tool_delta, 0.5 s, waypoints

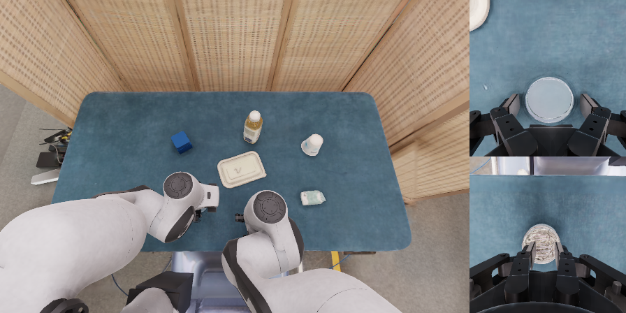R 67 783 58, -2 100 0, -100 -2 0, 26. L -135 836 120, 0 100 0, 0 0 -100, 76. Camera 852, 0 94 35, 100 0 0

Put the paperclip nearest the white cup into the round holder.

R505493500502499500475 L500500500500500500501
